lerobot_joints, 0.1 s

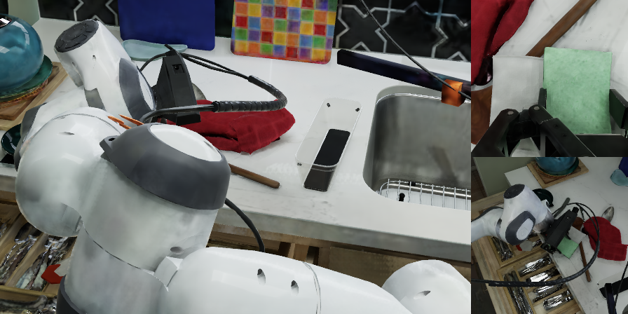R joints 39 61 -78 -104 40 125 -86, 566 -347 21, -13 -47 -87, -65 70 -29, 65. Camera -64 534 749, 42 -72 -55, -86 -50 0
{"j1.pos": 38.8, "j2.pos": 61.3, "j3.pos": -78.1, "j4.pos": -103.5, "j5.pos": 40.1, "j6.pos": 124.9, "j7.pos": -86.1, "grip.pos": 74}

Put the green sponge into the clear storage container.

{"j1.pos": 39.7, "j2.pos": 58.8, "j3.pos": -82.7, "j4.pos": -103.6, "j5.pos": 38.1, "j6.pos": 120.1, "j7.pos": -87.2, "grip.pos": 60}
